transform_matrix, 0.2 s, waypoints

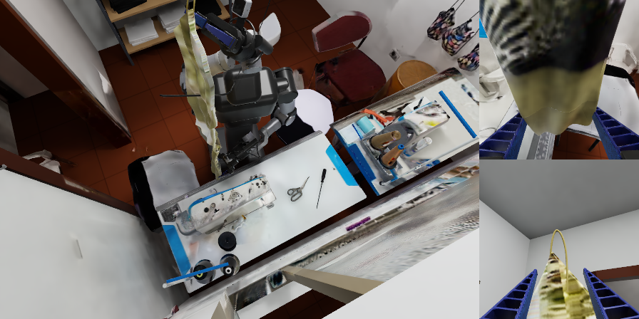R 229 -163 1153, 30 -47 83, -82 -58 -3, 66. L 234 -218 104, 37 -90 -25, -91 -40 9, 83. Camera 743 -173 1588, -35 7 -93, 20 98 0
right matrix: -0.496 -0.815 0.298 0.229 0.669 -0.578 -0.467 -0.163 0.553 -0.032 0.832 1.153; gripper: 0.066
left matrix: 0.181 -0.912 0.368 0.234 -0.197 -0.400 -0.895 -0.218 0.963 0.090 -0.252 0.104; gripper: 0.083

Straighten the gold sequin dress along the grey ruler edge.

right matrix: -0.496 -0.815 0.300 0.230 0.670 -0.578 -0.465 -0.167 0.553 -0.029 0.833 1.153; gripper: 0.028
left matrix: 0.180 -0.913 0.367 0.232 -0.206 -0.400 -0.893 -0.215 0.962 0.085 -0.259 0.104; gripper: 0.043
